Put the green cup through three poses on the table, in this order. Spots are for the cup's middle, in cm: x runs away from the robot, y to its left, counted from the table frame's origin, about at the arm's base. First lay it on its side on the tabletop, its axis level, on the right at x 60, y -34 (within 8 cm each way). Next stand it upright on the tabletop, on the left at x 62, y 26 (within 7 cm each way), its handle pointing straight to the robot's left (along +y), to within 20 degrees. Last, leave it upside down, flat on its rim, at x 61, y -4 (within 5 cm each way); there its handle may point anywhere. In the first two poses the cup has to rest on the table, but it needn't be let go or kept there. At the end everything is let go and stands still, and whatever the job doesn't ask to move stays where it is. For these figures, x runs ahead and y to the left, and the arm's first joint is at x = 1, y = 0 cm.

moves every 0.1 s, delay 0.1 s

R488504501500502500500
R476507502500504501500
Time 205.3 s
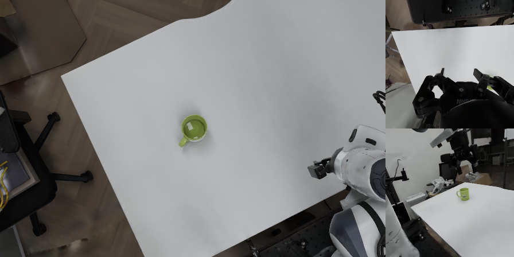C584 R590734256510599513410514459089e632627146

R462511504500507501500
R453514506500509501500
R449515508499510502500
R447516510499510502500
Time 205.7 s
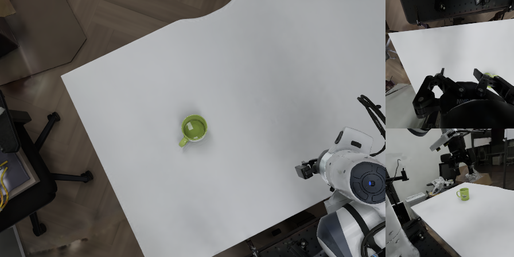C584 R582737255510599513408515464089e630626150

R448516510498510502500
R447516510498511502500
R447516510498511503500
R446516510499511503500
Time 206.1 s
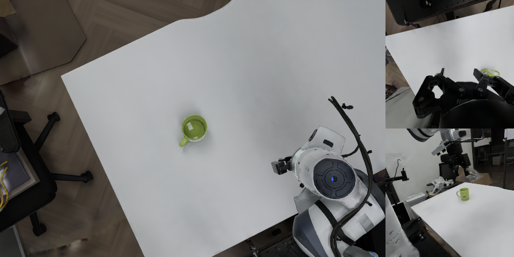C584 R568741256511599513405514472089e623624160

R447517510499512503500
R447517510499512503500
R447517510499512502500
R448517511499512502500
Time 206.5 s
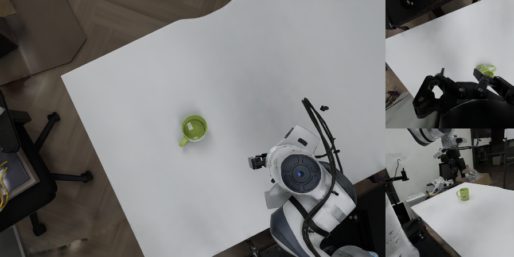C584 R554746257509599511402511482089e617624170

R448517512499511501500
R449518513500511501500
R449519513500512501500
R449519513500512501500
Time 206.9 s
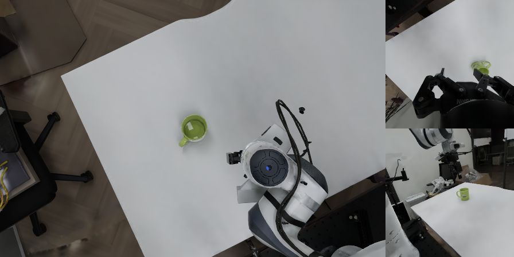C584 R540750258509599509401509493089e610626181

R449519512500513501500
R449520512500513501500
R450520512500514501500
R450520512500514501500
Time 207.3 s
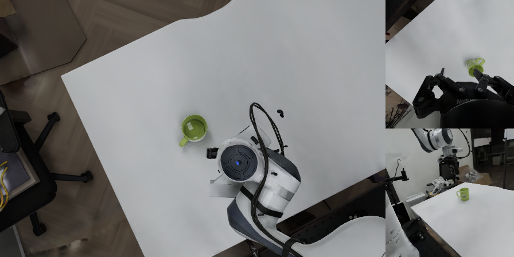C584 R528755259508599508400508504089e604629190

R451521512500515501500
R451521512500515500500
R453522512500516500500
R454523513500517500500
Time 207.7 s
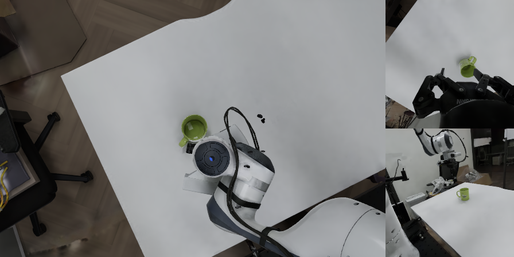C584 R513761260506600507402504520089e595635200

R455524513500518500500
R458524513501519500500
R469519512501514499500
R474518512501514499500
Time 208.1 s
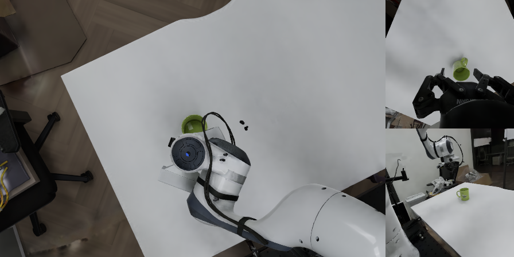C584 R500768262504600506407502536089e587643206

R478516511501514499500
R480514511501514499500
R482513510501512499500
R488509508501509498500
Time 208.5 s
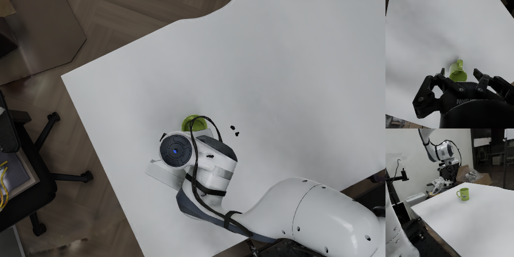C584 R493773263504600505412501548089e582648209

R491508507501508498500
R494507507501508498500
R495507507501508499500
R495508506501508499500
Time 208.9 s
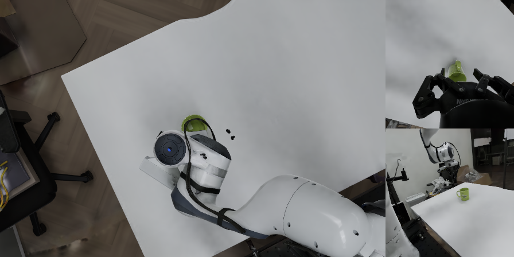C584 R491776263504600505416501554089e579651210

R495509506501508499500
R494509505501509500500
R494507505501507500500
R494504505500504500500
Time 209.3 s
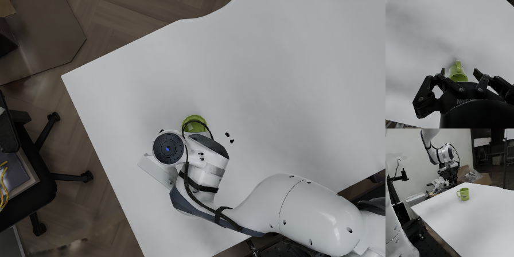C584 R491779264505600505420501560089e578653211

R494501505
R495500505
R496500505
R497500504
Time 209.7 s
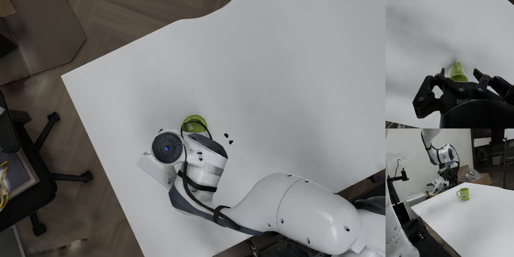C584 R490779264505600505421501561089e577653211

R497500503
hold
hold
hold
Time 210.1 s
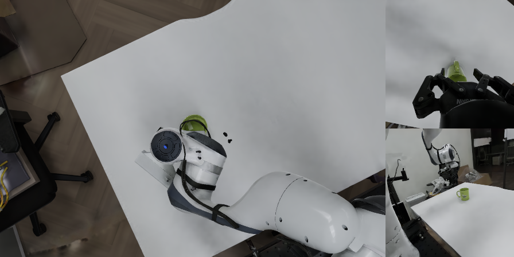C584 R489779265504600505422500562089e576654212

R501499499
R502499499
hold
hold
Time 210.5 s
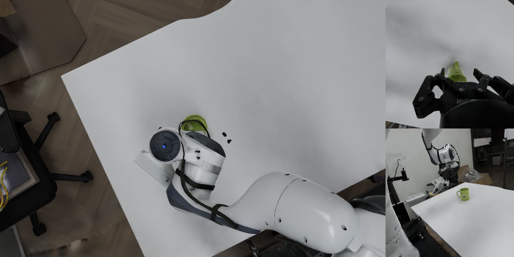C584 R489779265505600505422501563089e576654212

hold
hold
R501513502500500500464
R502527505500500500464
R502537506500500500467
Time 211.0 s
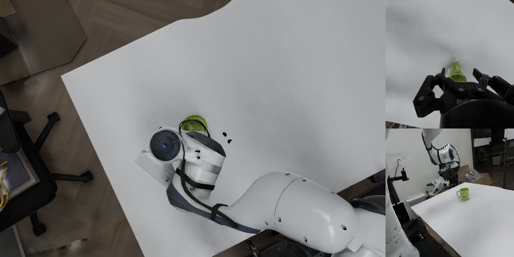C584 R489780265505600504422501563081e576655212

R499540507501499501477
R496537507501499502488
R494525507502499502500
R493519507502498502500
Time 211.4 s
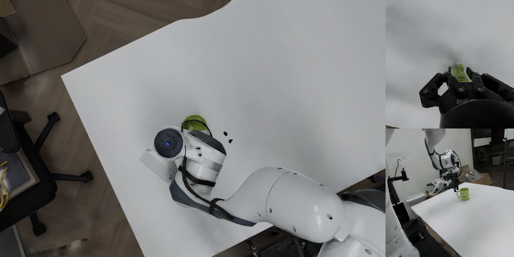C584 R491791266506600503423503563052e574660214

R493514507503498502500
R494513506503498502500
R495513506503498501500
R496513506503498501500
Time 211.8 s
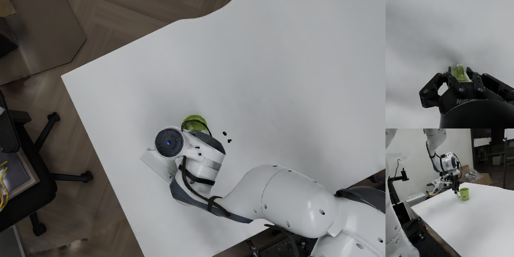C584 R491795266506600503423503564052e572662215

R496513506503498501500
R496513506503498502500
R496512507503498502500
R496509507503498501500
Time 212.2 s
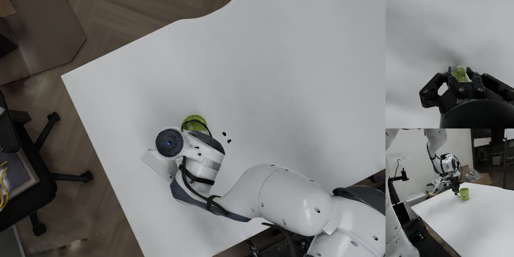C584 R491798266506600503423503564052e571664216

R496506506503498501500
R495504506503498501500
R495503506503498501500
R496502506503498501500
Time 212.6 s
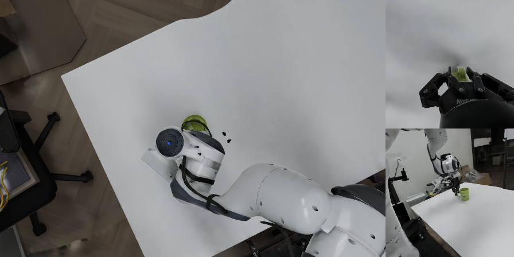C584 R491799266506600503423503564052e571665216

R496503505503498501500
R497503504
R498502503
R499501502
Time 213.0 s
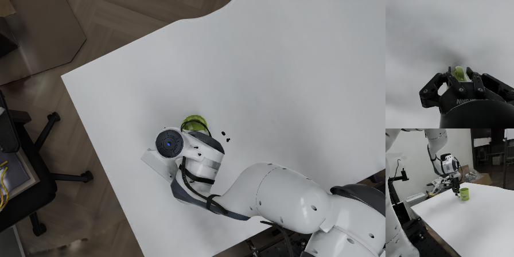C584 R490800267505600505422501562052e570665216

hold
hold
hold
hold
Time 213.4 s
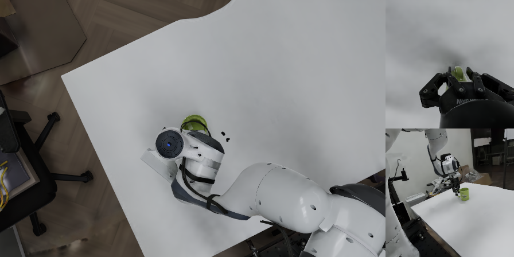C584 R490800268505600505422500562052e570666216

hold
R500500499500500500460
R500500499500500500460
R500500499500500500460
R501500499500500500462
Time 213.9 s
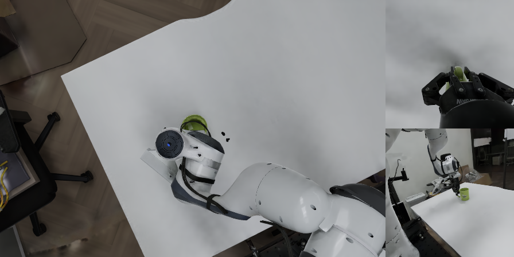C584 R490800268505600505422500562034e570666216

R501500499500500500472
R501500499500500500482
R501500499500500500483
R501500499500500500483
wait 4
R507489501498498499490
R513479503496497497490
R525472506493494494490
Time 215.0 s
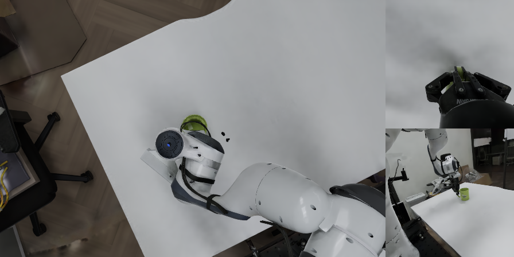C584 R490800268505600505422501562018e571665216

R537465509490491492490
R533465508490491494490
R535466507488490494490
R537468505486489492490
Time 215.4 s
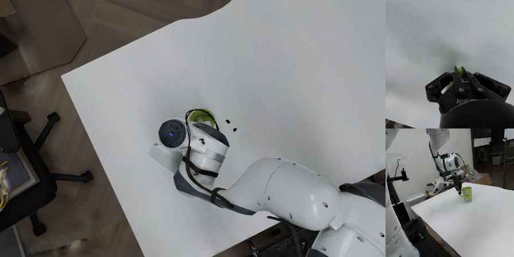C584 R499795272513599502418509557018e574663218

R538470503485489492490
R539473505484488492490
R540475507483488492490
R537477506483488492490
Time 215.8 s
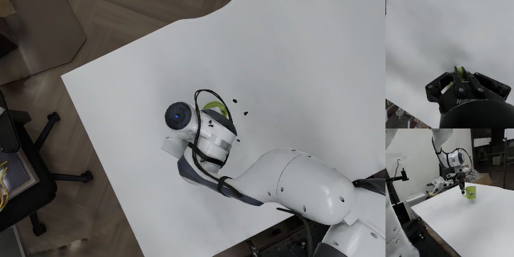C584 R512791275523597493415524547018e578661220

R537478507483488492490
R537480508483488492490
R534483509484489493490
R536486512484489493490
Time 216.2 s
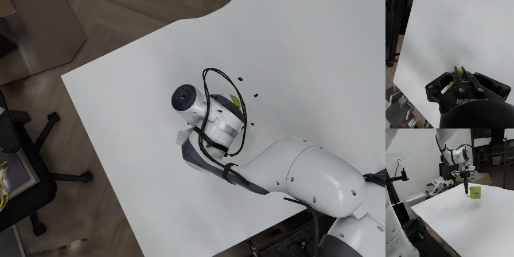C584 R525787278535592485414538533018e580661222

R538487515483488492490
R537488515484488492490
R538487518485488491490
R539487519485487491490
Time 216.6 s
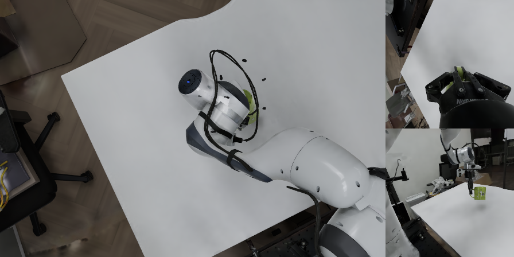C584 R537785281545586477415549519018e581664225

R537487518485488491490
R538487519485488491490
R539486519484488490490
R537487519485488491490
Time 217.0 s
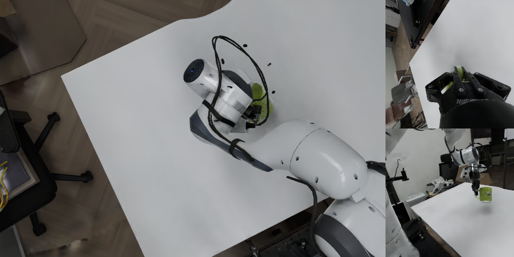C584 R550783286557578474420560503018e581669228

R538487520485488491490
R539487520484488491490
R537487519485489491490
R538487520484489491490
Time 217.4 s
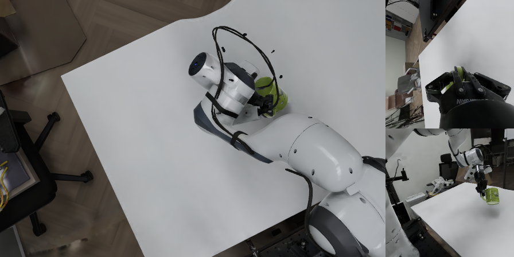C584 R562782292568568473427567487018e581674231

R540487521484489490490
R537487519485490491490
R538488520484490491490
R539487521484490490490
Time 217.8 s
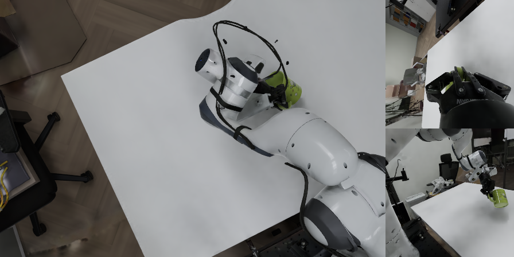C584 R574781298578557474437572471018e580679233

R536487520484491491490
R538488520484490490490
R539488521484490490490
R536488519485491490490
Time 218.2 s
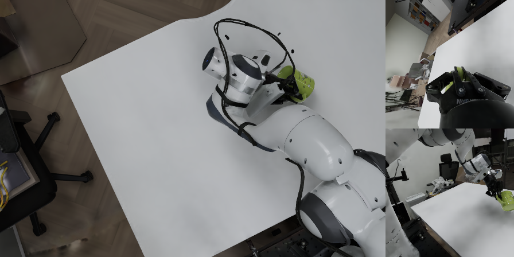C584 R586780304586546477449574456018e581684235

R538488520484491490490
R539488521484491489490
R536488520485492490490
R537489521485492490490
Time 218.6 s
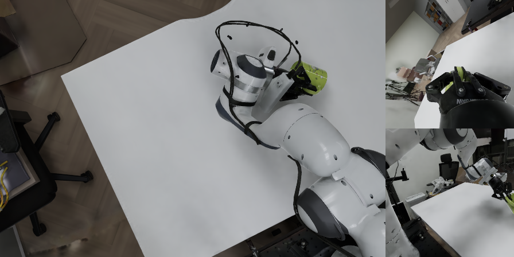C584 R598779310593534483463572442018e581688236

R539489522484491489490
R536490521485492490490
R538491522485491490490
R540493523484490490490
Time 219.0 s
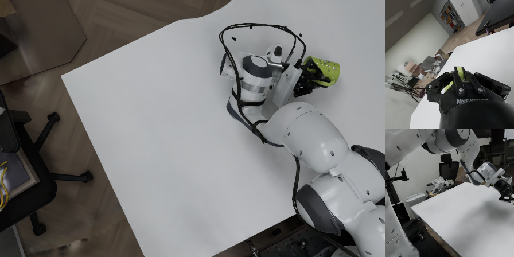C584 R608778317597522490478568431018e582691238

R533493518487492492490
R532496516487493492490
R529498515488494493490
R522498512490495494490
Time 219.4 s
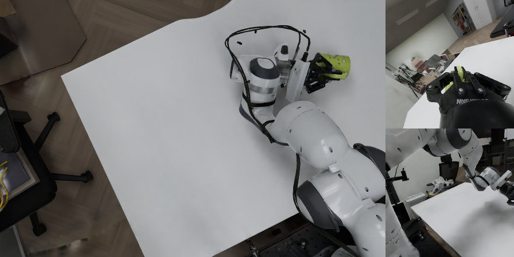C584 R618778323599512498491562422018e583694239

R519502510491496495490
R516505509492497496490
R514504507493498497490
R511505505494500498490
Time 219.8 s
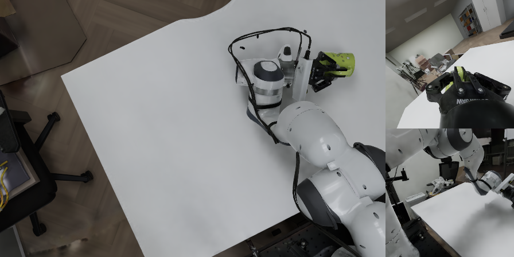C584 R623781326600507503498558418018e584696239

R508505503495501498490
R506504503496502499490
R504503504497502499490
R503503505497502499490
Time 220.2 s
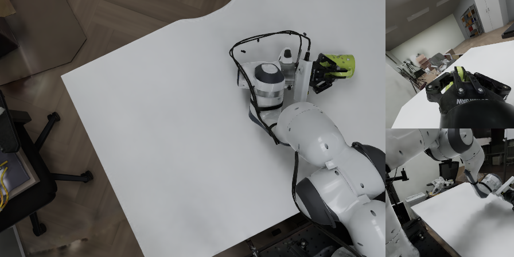C584 R624784325600506504500556417018e584698240

R503502505497502499490
R504502505497502500490
R504502505497502500490
R503502504497502500490
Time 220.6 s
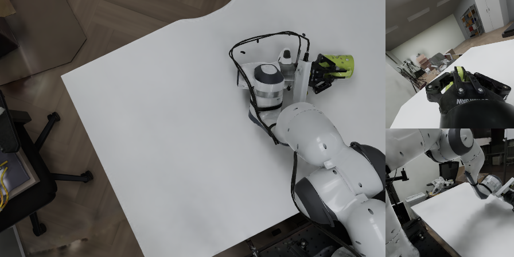C584 R624785326600505505501556417018e584700240

R503502503497502500490
R503502503497502500490
R503502503497502500490
R503502503497502500490
R503502503497502500490
